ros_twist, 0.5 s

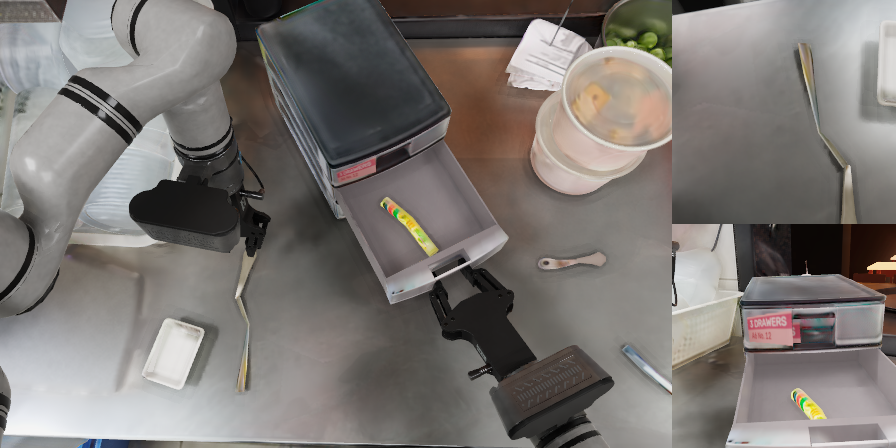R 322 -101 78, 84 43 -33, 45 -89 0, 33. L 366 162 65, -20 3 -98, 18 98 0, 25. Camera 147 -3 713, 36 6 -93, 3 -100 -5

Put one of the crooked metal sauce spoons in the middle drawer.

right_twist: {linear: {x: -0.045, y: -0.029, z: 0.012}, angular: {x: -0.02, y: 0.12, z: 0.09}}
right_gripper: {position: 0.036}
left_twist: {linear: {x: -0.080, y: 0.015, z: -0.092}, angular: {x: 0.00, y: 0.00, z: 0.00}}
left_gripper: {position: 0.024}
